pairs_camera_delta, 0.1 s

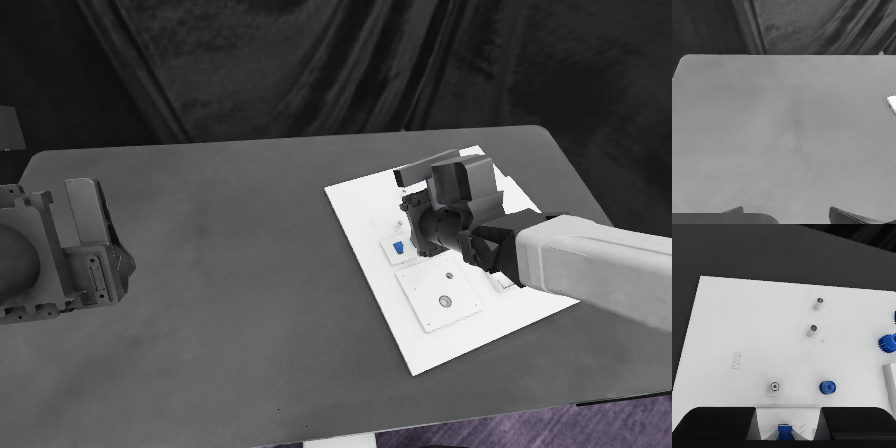R 147 26 586, -20 -14 97, 93 -35 14, 9. L -245 47 321, -14 -24 96, 99 -10 12, 74. Camera 536, 4 -54 -84

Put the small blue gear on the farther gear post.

R: position x=+2 y=+4 z=+3 rotation rx=+0.6 ry=-6.0 rz=+3.4 grip=-9 | L: position x=+0 y=+0 z=+0 rotation rx=-0.1 ry=+0.0 rz=+0.0
